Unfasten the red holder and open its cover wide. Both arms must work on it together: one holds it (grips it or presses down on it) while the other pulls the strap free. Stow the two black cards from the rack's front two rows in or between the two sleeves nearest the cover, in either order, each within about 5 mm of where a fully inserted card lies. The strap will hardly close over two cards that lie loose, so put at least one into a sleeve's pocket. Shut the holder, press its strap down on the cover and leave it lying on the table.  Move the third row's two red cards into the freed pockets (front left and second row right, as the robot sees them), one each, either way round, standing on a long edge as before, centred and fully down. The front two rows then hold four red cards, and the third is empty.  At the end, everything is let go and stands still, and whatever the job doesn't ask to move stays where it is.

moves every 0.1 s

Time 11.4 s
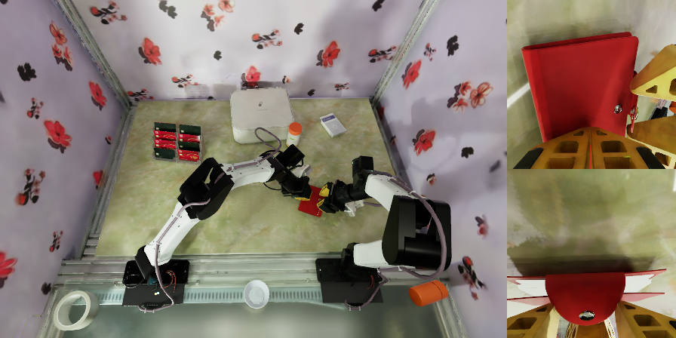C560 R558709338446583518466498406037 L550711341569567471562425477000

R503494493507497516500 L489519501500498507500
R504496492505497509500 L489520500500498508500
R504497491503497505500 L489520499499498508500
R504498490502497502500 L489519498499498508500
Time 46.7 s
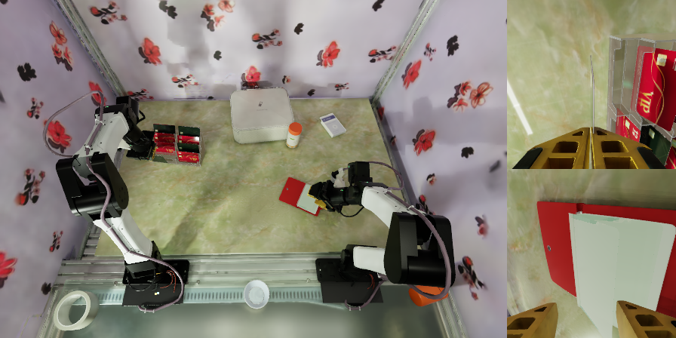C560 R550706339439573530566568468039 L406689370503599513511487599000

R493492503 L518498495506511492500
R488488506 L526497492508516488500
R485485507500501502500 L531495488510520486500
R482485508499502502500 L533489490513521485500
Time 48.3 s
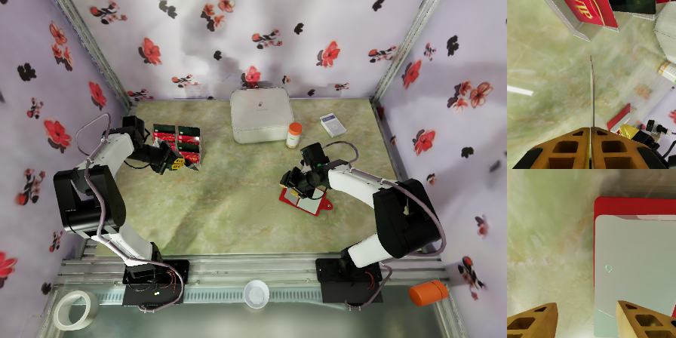C560 R528707348453586519578551464039 L438687363566573521549438561001

R493520511500505497500 L538489485515523482500
R495513510501504498500 L537490485515523481500
R496508509502504499500 L537492485513523481500
R499496505501503500500 L537495483512523480500
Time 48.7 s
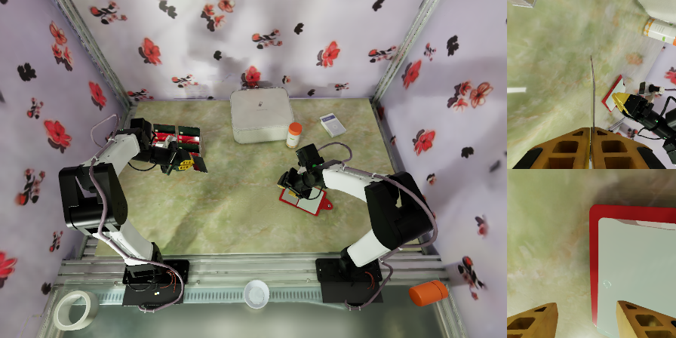C560 R527710349455587520579549463039 L447685362578560515551424541001

R501487504501503500500 L536495482512522480500
R503480502 L536492481511522480500
R506475499 L535490481511521480500
R506481497 L533489481509520480500
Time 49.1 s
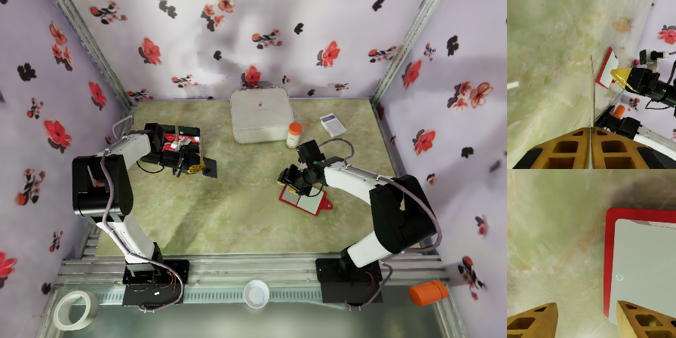C560 R527705351455587521579550464039 L457686359588547502546414522001

R505489496 L528486485509518482500
R505498496 L523484487508515483500
R504500498 L516485488505510487500
R503499499 L514486488503508488500
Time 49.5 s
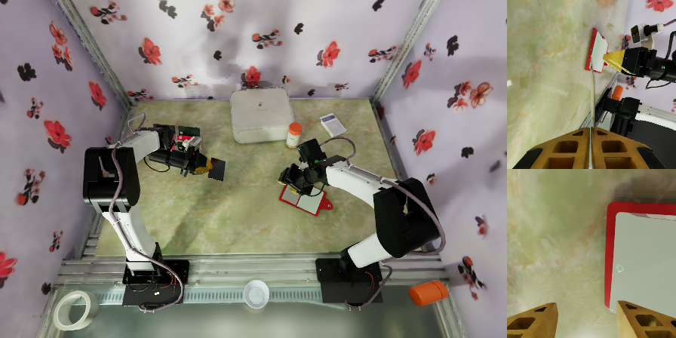C560 R527704350455587521579549463039 L463685358592539493539408508001

R503498500 L513487488502507489500
R503498501 L514488490502507489500
R502498501 L514489489501506489500
R502498501 L514488489501506489500
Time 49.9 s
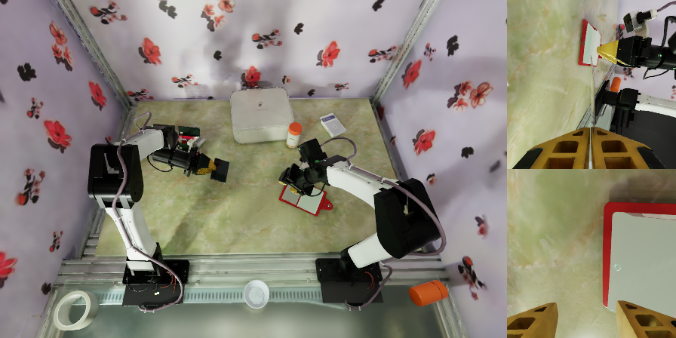C560 R528703350456587521579549463039 L466685356593534488534406501001

L513488490500506490500
L510488492499504491500
L507489492498502493500
L505489492497500494500
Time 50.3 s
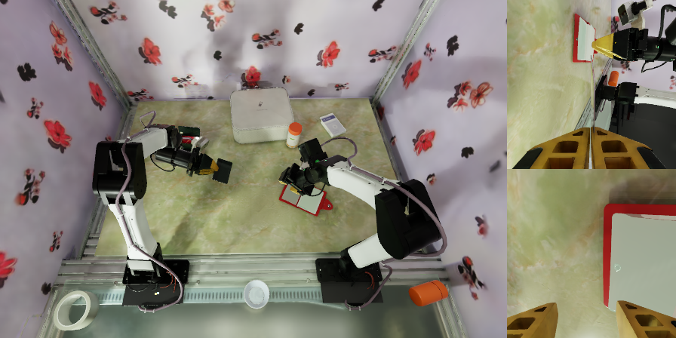C560 R528703350456587521578549462039 L468685356594531485531405496001

L504490493496500495500
L504490493496500495500
L504490493496500495500
L504491494496500496500
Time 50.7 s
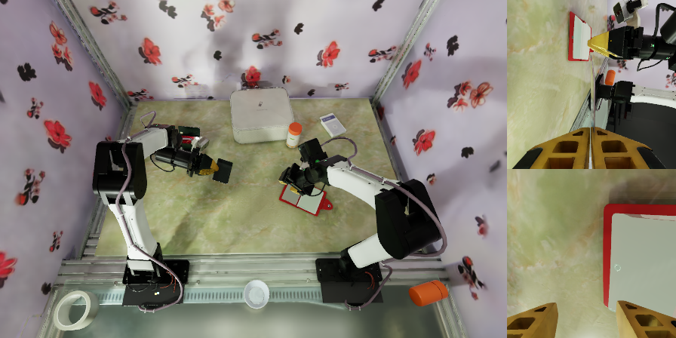C560 R528703350456587521578549462039 L468683355594529484529404497001

L503494496497500497500
L501497498
hold
hold
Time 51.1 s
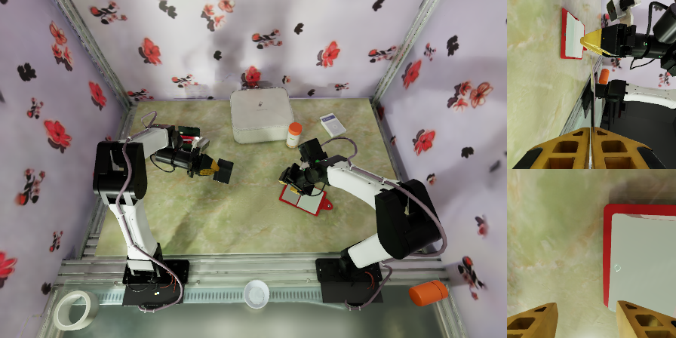C560 R528703350456587521578549462039 L469682354595526483526404500001

hold
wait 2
R497499500505494500500
R494498499510488501500
R491497499515483501505
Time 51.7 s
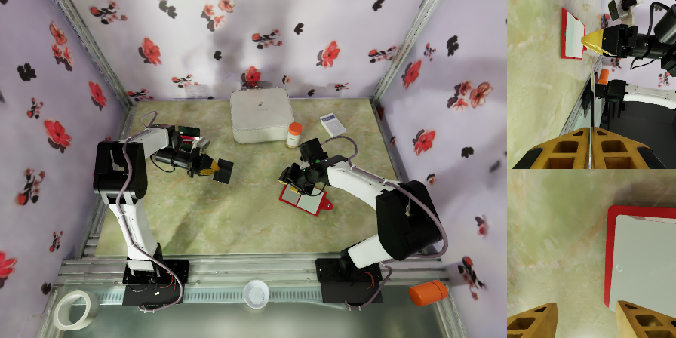C560 R528702350455586523580550467039 L469682354595526483526404500001

R489497498518480501505
R487498498518478501508
R485498498519477501505
R482497497520475502507
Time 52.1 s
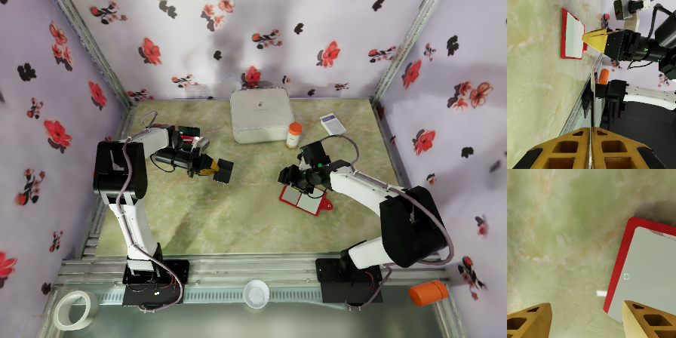C560 R527701350452583528584553487048 L469682354595526483526404500001

R481496496520475503505
R480495496520474503507
R480494497520474503505
R479494496521474503507
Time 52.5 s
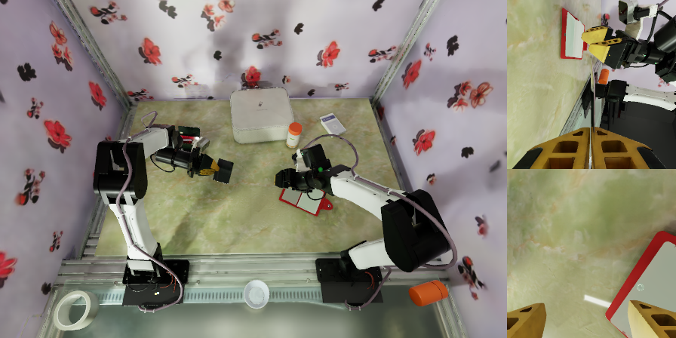C560 R524700350446578531584553512056 L469682354595526483526404500001

R480494495521474503505
R480494495521474503507
R479493495521473504505
R479492495521473504506 L508502498
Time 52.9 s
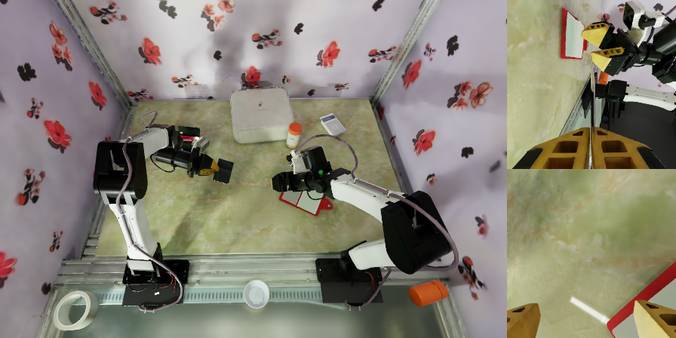C560 R521699350440573532579550534064 L469682354595526483526404500001

R479493494521473504500 L516504497
R480493494521473504507 L523506495
R480494493521474503505 L526505493
R480495493521474503507 L526500496503498499500
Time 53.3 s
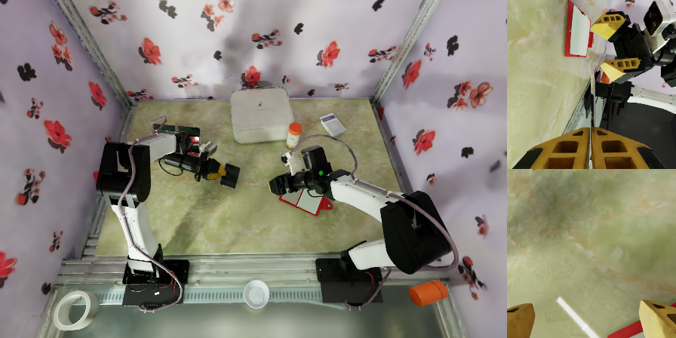C560 R518696349433567531569543557071 L474686352594527481528404503001

R480496492521474503505 L525496500504497498500
R480497491521473503507 L526496501504497497500
R480498490520473503505 L526496502504498497500
R481500490519473503507 L526496501504498497500
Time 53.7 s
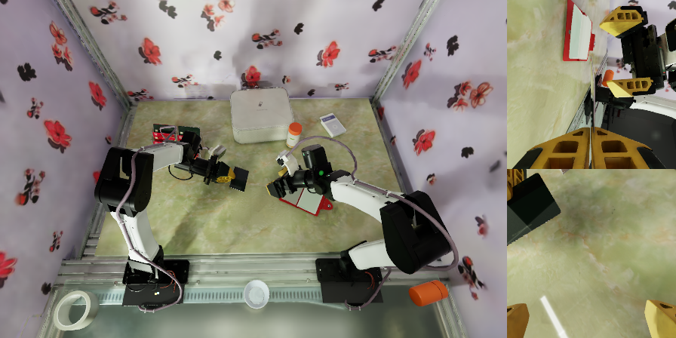C560 R514693349426561528554530579081 L483689350594528481529404504001

R482502490517475503505 L524494502505498497500
R484503490514479503500 L519492502505498497500
R485502492513481503505 L516490504506498498500
R486501493511483503505 L513491503506498498500
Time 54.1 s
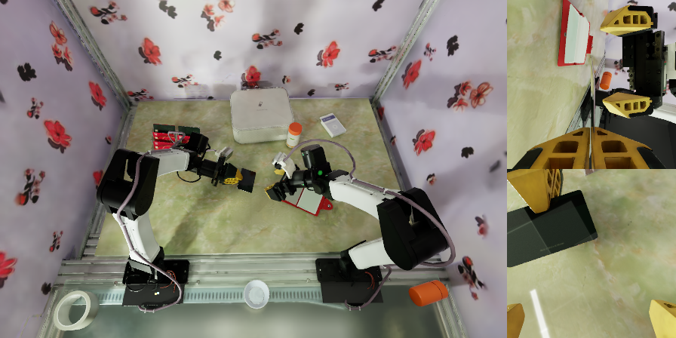C560 R512693348422557523541519589087 L489690350595527481528404505001

R487502493510484503500 L512492501506498499500
R487501494509485503500 L511492500506499499500
R487499495509486503500 L510492500506499499500
R485498496511483503500 L507491501507499498500
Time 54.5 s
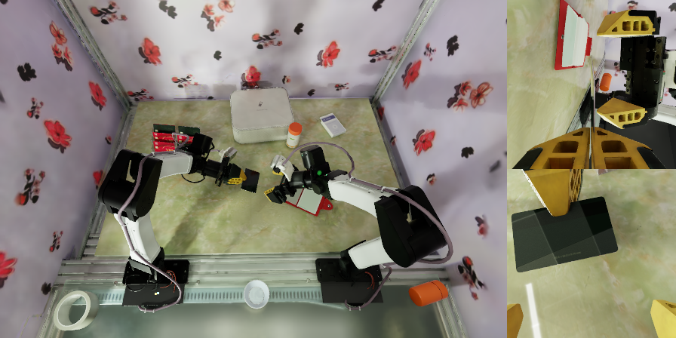C560 R511693347420557520533514593088 L492691350595527481528404505001

R483496496514480504505 L504492501506499499500
R484495497513482504505 L502492500506499499500
R486496496509486504500 L501492500506499499500
R488497496506490504500 L501492500506499499500
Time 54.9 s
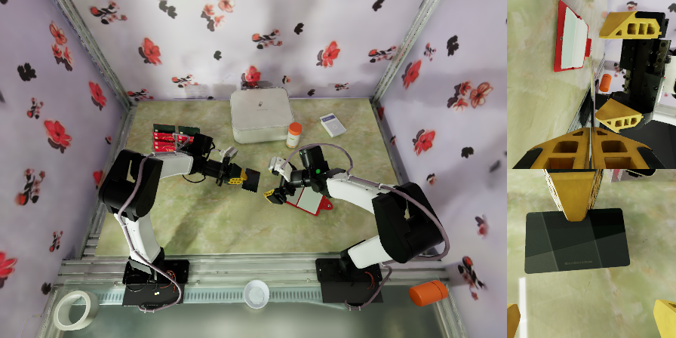C560 R510693346418555516522505597092 L492691350595526482528404505001

R489497497504492504500 L501492499506499499500
R490498497503493504500 L501492500505499499500
R490498497502493504500 L501493500504499499500
R491498498502495503500 L501497501
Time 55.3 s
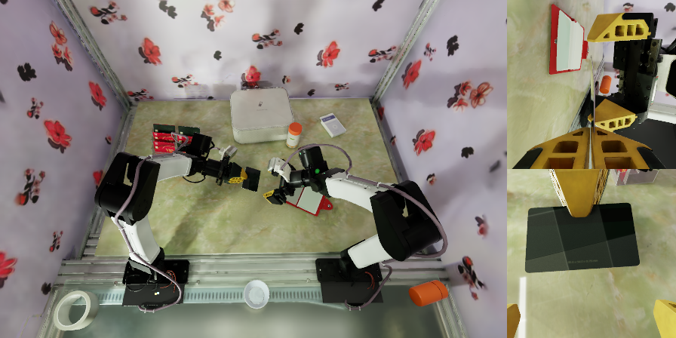C560 R508693346417553513518504598092 L493688350595526484527404500001

R493497499502496502500
R496497500
R498499501
hold
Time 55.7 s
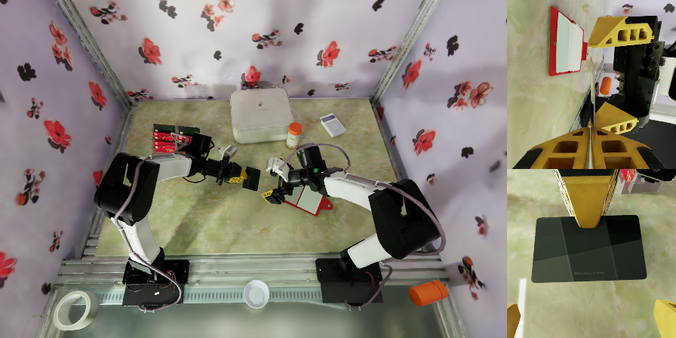C560 R507692346415551512515502599092 L493688350595526485527404500001

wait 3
R498500500
R495499501
R495498502
R495498504
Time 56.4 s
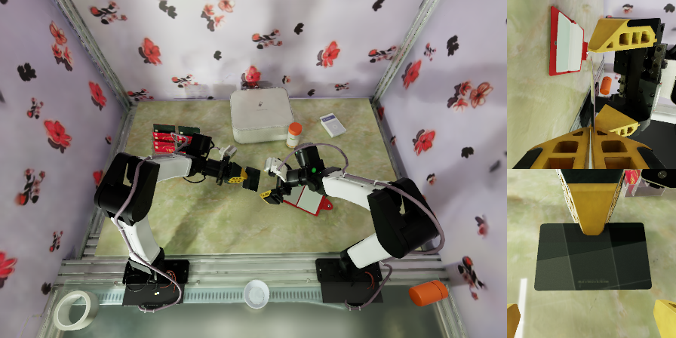C560 R505691345415551511513502599092 L493688350595526485527404500000

R495499505
R495500504498502499500
R498501504498502499500
R500501504498503499500
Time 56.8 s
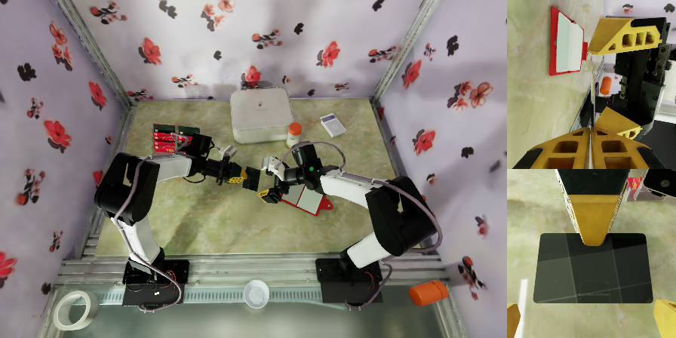C560 R503691346414551509512501599092 L493688350595526485527404500000

R502501503498503499500
R502502503498503499500
R502502503498503499500
R502501503498503499500
R502501503499503499500
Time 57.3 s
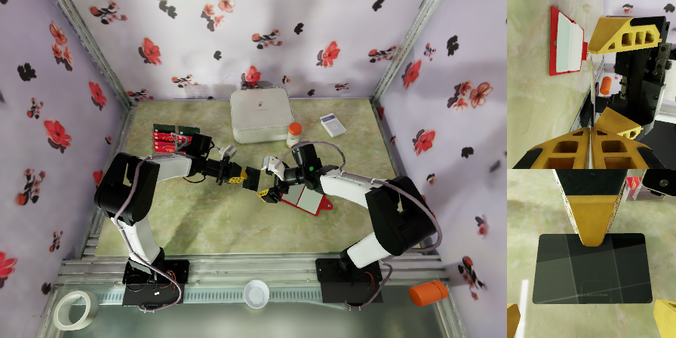C560 R503691346414551510513502599092 L493688350595526485527404500000

R502501503499502499500
R502501502
R501501501
R502502500
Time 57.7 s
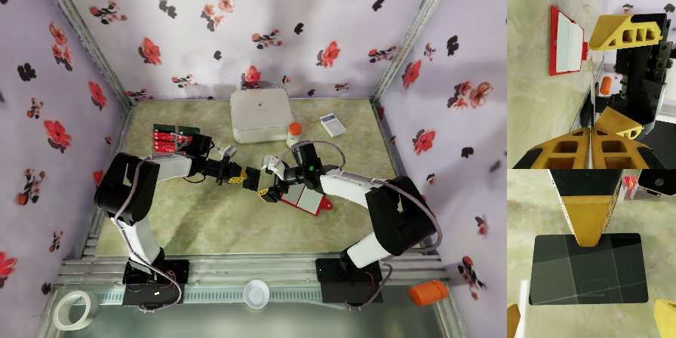C560 R503691346415551511514503599092 L493688350595526485527404500000

R502502500
R501502500
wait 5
R499500499
R497499500
R496498501
R494497502500501499500
R493497501
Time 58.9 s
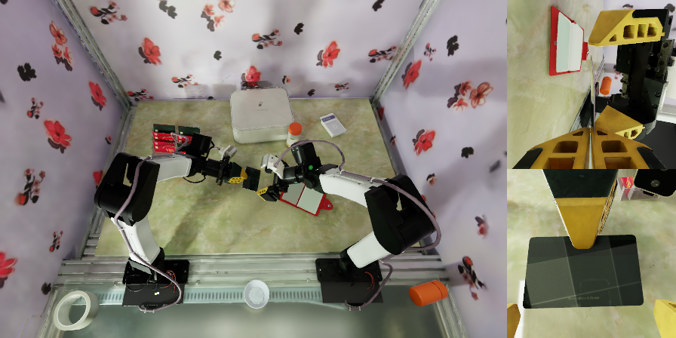C560 R503690347415551511514502599092 L493688350595526485527404500000

R493498500
R495499499
R497500499
R498500498
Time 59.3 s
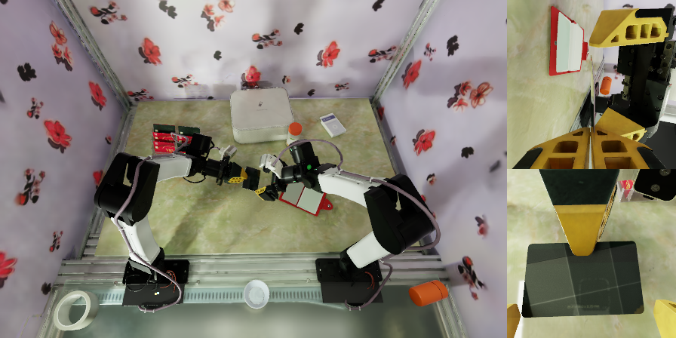C560 R502690348415552512515502599092 L493688350595526485527404500000

R498500498
R498500498
R498500499
hold
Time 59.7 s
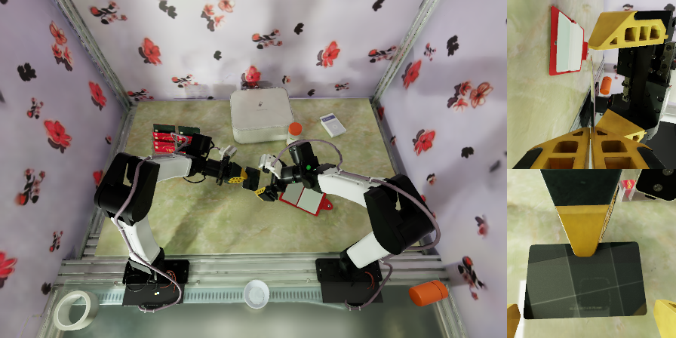C560 R501690347415552511515503599092 L493688350595527484527404500000

hold
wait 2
R500500500500500500494
R500500500500500500494
R500500500500500500488
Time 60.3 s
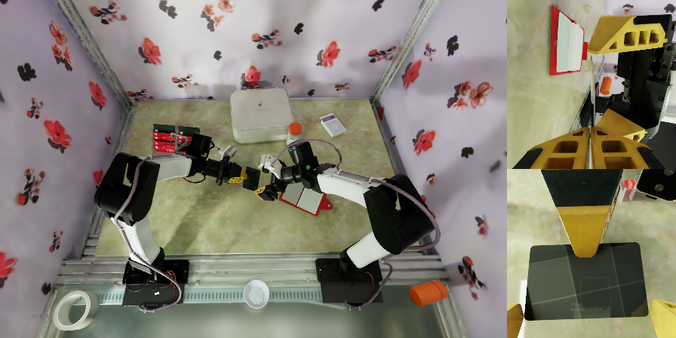C560 R501690347416552511515503599087 L493688350595527485527404500000

R500499500501500500488
R500499501501500500488
R500499501501500500494
R500499501501500500494
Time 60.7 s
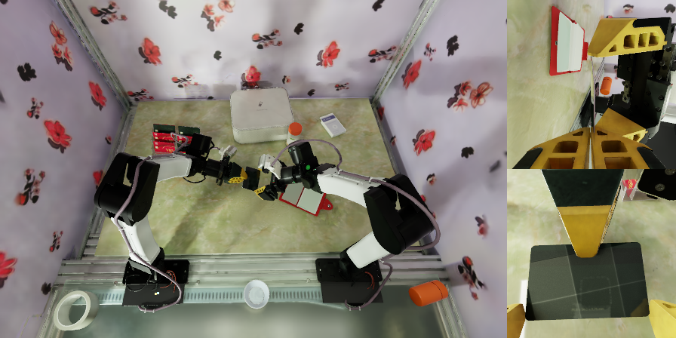C560 R501690347416552511515503599084 L493689350595527485527404500000

R500499501501500500494
R500499501501500500504
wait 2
L500500500500501500520
L500500500500501500520
L500500500500501500513
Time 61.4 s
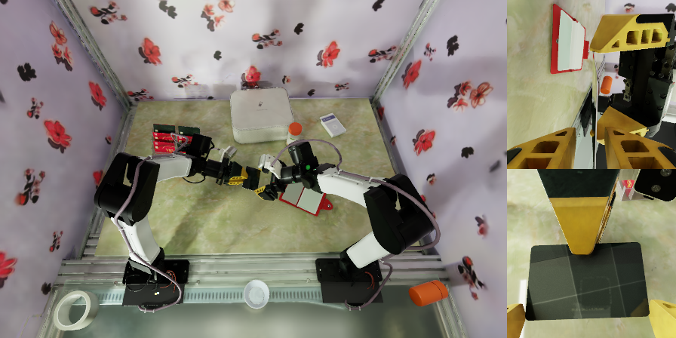C560 R501690347416553511515503599084 L492689350595527484528404501019

L501499501
L501498502
L501498503
L501498503
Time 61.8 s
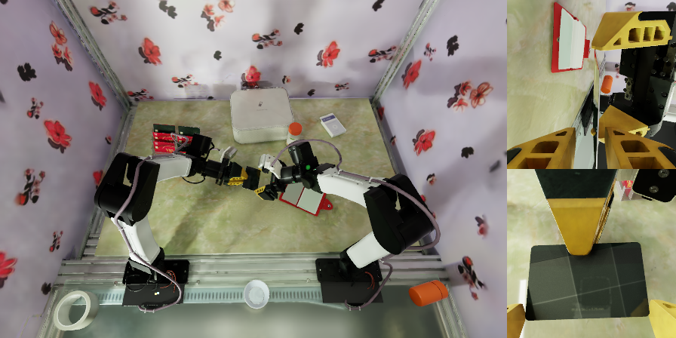C560 R501690347416553512515503599084 L492689350595527484528404501019

L501498503
R509502498 L494496503
R518505497500500499500 L486495504
R528508494498501494500 L495500506501502503500
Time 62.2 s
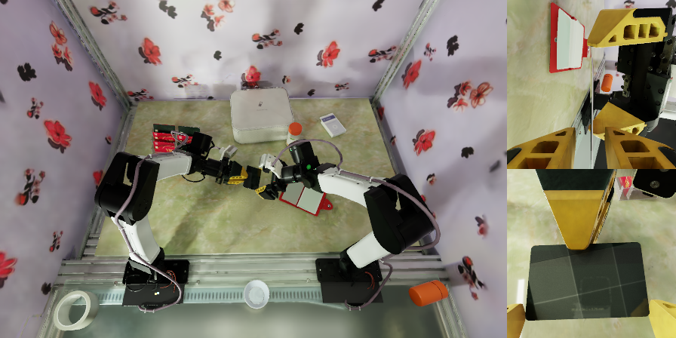C560 R503691348416553513516501599084 L492688350595527483528404499019

R537510490495503488500 L506507507502505507500
R542510485493504483500 L521515506502507511495
R544510485492505480500 L530522505503508515495
R533508489493504484500 L522521500501505513495
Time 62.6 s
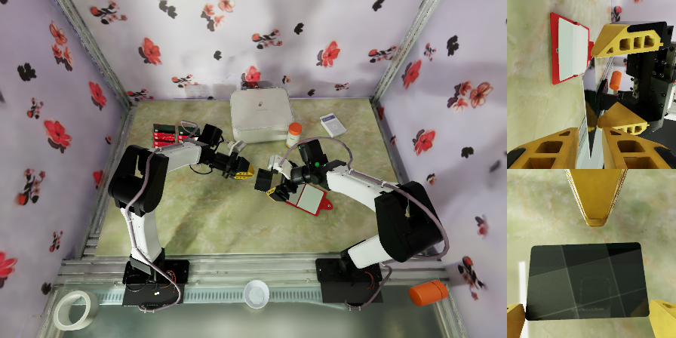C560 R513693347425565513520504598084 L500689354591534476533406492015

R534508490493505482500 L522522502502505515495
R538509489492505480500 L523524505503505516495
R533506491494505484500 L518520508503503514500
R536505491494505483500 L522522504503504515500
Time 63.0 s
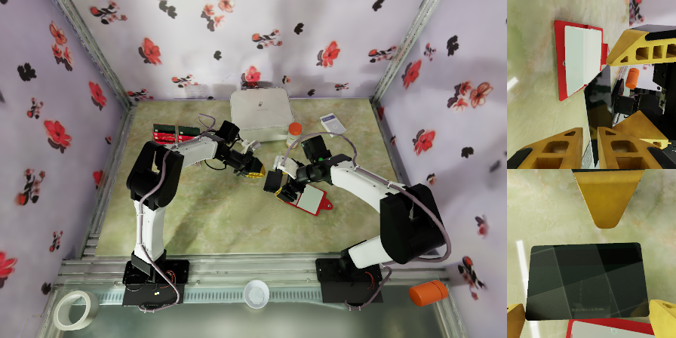C560 R521695346436576513526506596084 L508694356585544471542410486010

R539507488493506481500 L523525503502505517500
R533504490495504484500 L518521506502504514500
R536504489494505483500 L520524505503505515495
R538504489494505481500 L518525504502505517495
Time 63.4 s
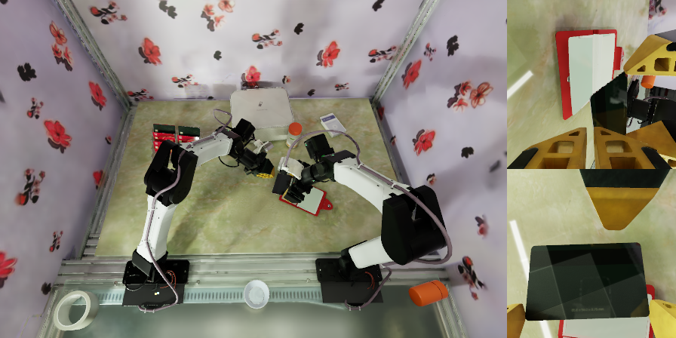C560 R529697346449585512531505595084 L518698358578553467549415480002

R533503490494505484500 L515521506502503514500
R534504489494505483500 L505517500501502511500
R534505487493505483500 L494513496499499509500
R535505488493505484500 L492510500499498507500
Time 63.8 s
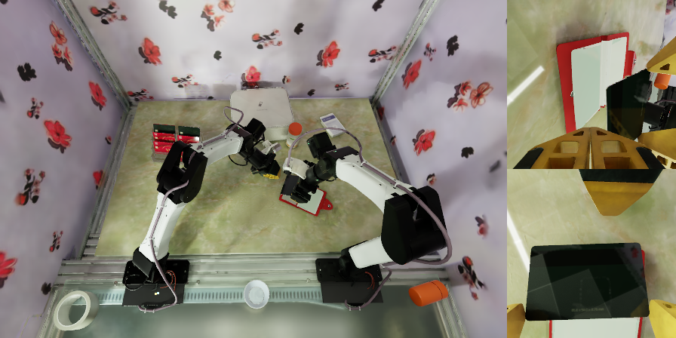C560 R537698345463592511536503593084 L522701357573559465554419477000

R527503489494504488500 L494508503500498505500
R525504489494503489500 L494508503500498505500
R522504489494502489500 L494507503500498505500
R522504490494503490500 L495506503500499504500
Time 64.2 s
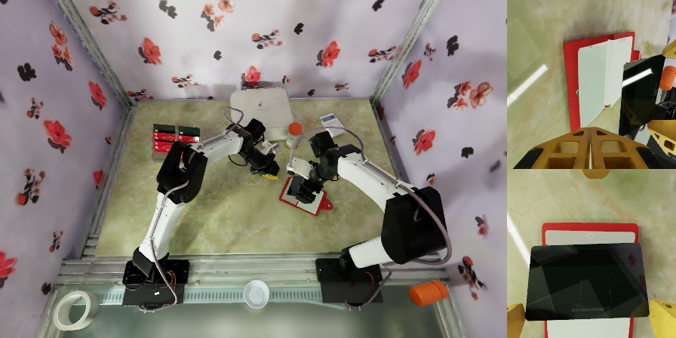C560 R542698345471595511539502592084 L521702357572561465556421477000

R521504490494503490500 L497505502
R521505489494503491500 L499503501
R520506489493503491500
R520506489493503491500
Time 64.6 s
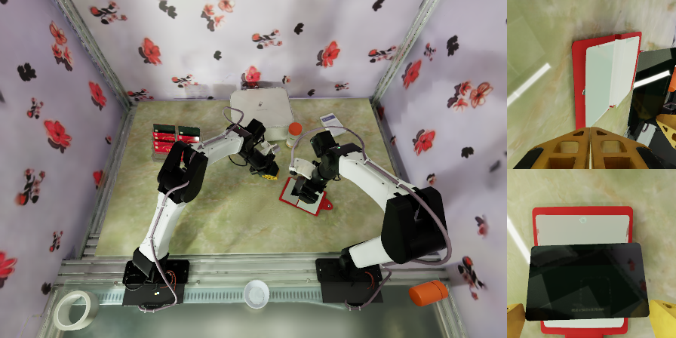C560 R545698345477597510541500591084 L521703358570562466558422478000

R517505489494502492500
R514505489494502494500
R512505490494501495500
R510505490494501496500
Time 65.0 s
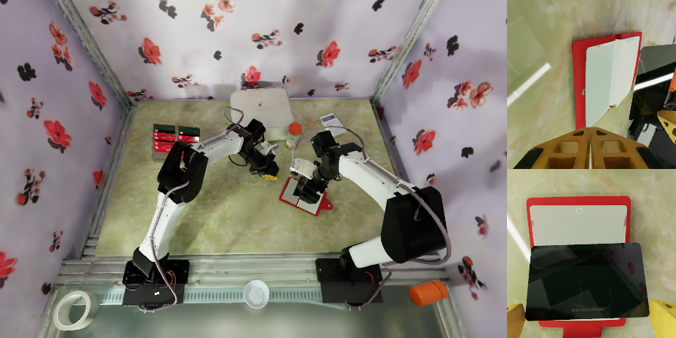C560 R547698344480597510542500591084 L521703358570562466558422478000

R510505490495501496500
R509505490495501496500
R508504491495501497500
R505504493496500498500
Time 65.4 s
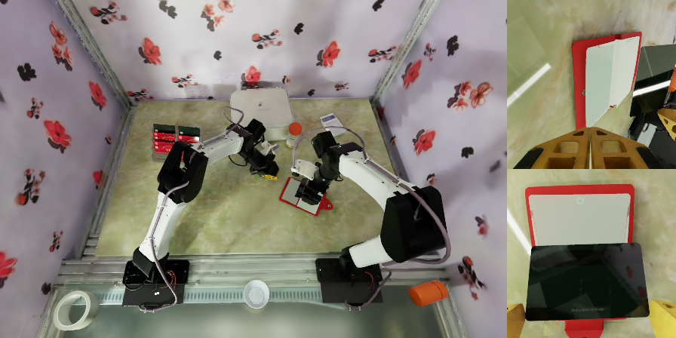C560 R548699343482598508543501590084 L521703358570562466558422478000

R503503495
R501501497
hold
hold
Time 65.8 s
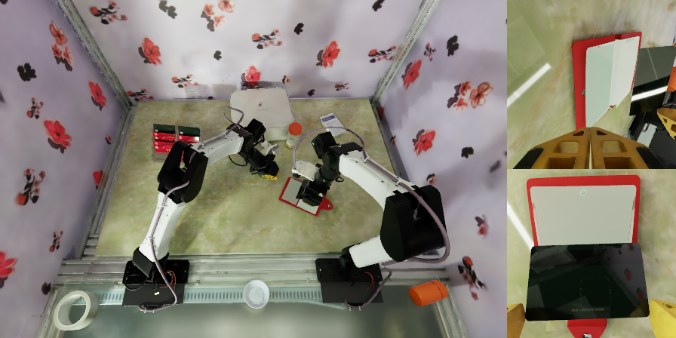C560 R549699342483598505542502591084 L521703358570562466558422478000

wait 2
R502505498498501496500 L506506497
R505509496496501491500 L512512494500501500500
R505511495495502490500 L515517493501501501500
R504510496496502491500 L518519491
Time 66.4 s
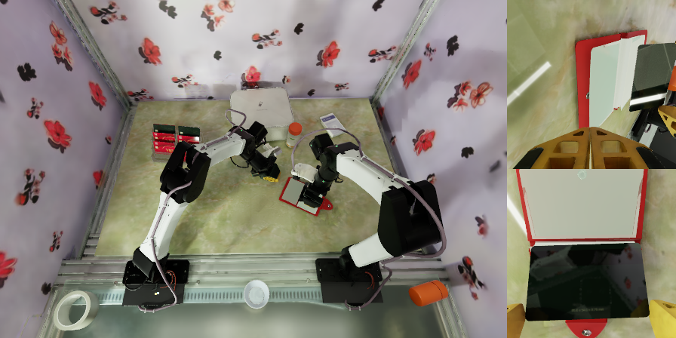C560 R551702341490599501543503590084 L523706356569562464558422477000

R501505498498502494500 L515514493
R500504500499502495500 L511513497
R499505500499502496500 L507515500
R498505500499501497500 L503516500
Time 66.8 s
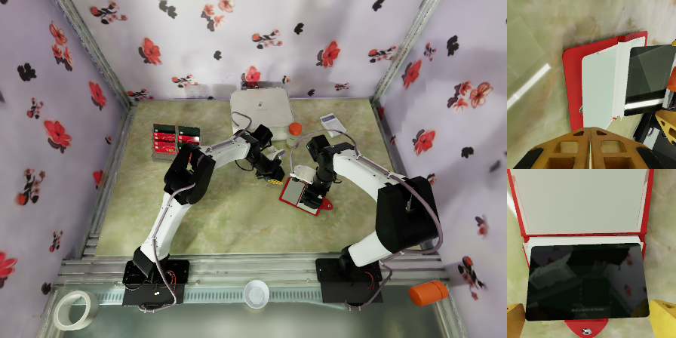C560 R552704341495600500543502590084 L526708355570562464557422475000

R497503500 L502518498
R497501501 L501517496
R496500501 L501516496
R496500501 L501517496
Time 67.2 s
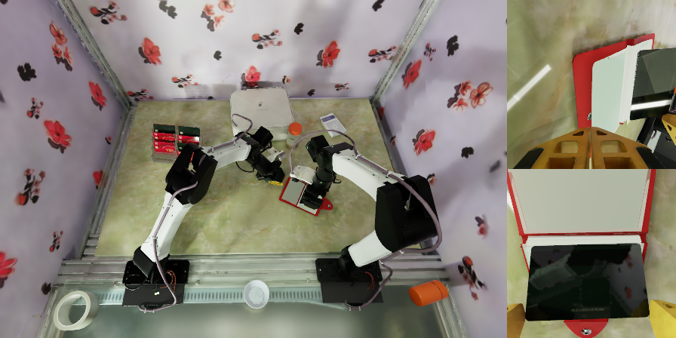C560 R552704341496600499543502590084 L527710355570562465557422475000

R496500501 L501518496
R497500501 L501517496
R498499502 L500515496
R499499502 L500511497
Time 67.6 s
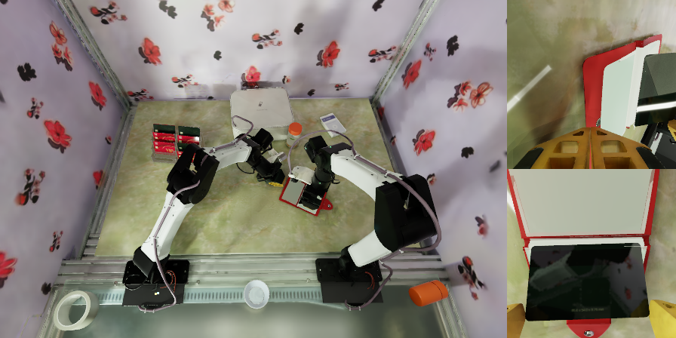C560 R552705340496600499544502590084 L527712355570562465557422475000

R499499502 L499510497
L499509497
L499509497
L500508497
